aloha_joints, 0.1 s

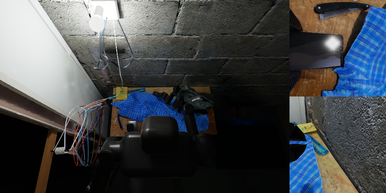R joints -5 -11 8 -102 -100 48 -37, 472 -20 115, 53 66 -53, -18 -52 -83, 5. L joints 51 19 -14 -147 40 51 48, 169 158 21, 47 3 -88, 8 -100 1, 72. Camera -36 55 1306, 37 0 -93, -1 -100 -1
[0.883, 0.332, -0.240, -2.570, 0.697, 0.895, 0.846, 0.76, -0.092, -0.196, 0.142, -1.785, -1.742, 0.834, -0.653, 0.05]

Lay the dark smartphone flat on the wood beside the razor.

[0.873, 0.339, -0.248, -2.537, 0.683, 0.876, 0.829, 0.59, -0.142, -0.110, 0.157, -1.692, -1.707, 0.737, -0.730, 0.00]
